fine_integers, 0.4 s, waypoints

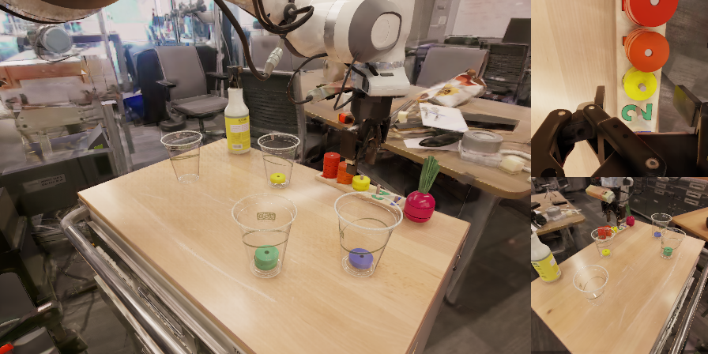R 775 -82 65, -1 2 -100, 100 -8 -1, 69. Camera 216 -332 355, 64 61 -47, 68 -73 -2
77529,-8244,6509,-23000,-21122,-81,6864

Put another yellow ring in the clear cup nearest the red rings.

78021,-8533,3698,-23045,-21312,-33,6794
